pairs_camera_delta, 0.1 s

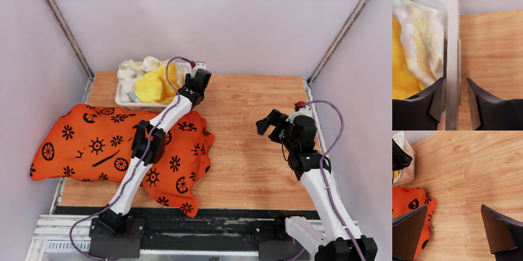R 270 -17 893, -14 -56 81, 90 27 34, 88. L -20 -195 1135, -10 -47 88, 99 7 15, 35. Camera 985, 2 -48 -88

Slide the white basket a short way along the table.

R: position x=+0 y=+0 z=+0 | L: position x=+3 y=+5 z=+1 rotation rx=-1.2 ry=+0.1 rz=+0.8 grip=-1
